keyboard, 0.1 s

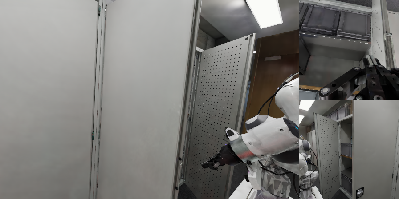R 283 327 496, -43 74 51, -70 8 -71, 0. Camera 835, 1 9 100, 100 -9 0

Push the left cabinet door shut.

> a5 r1 s6 i1 j1
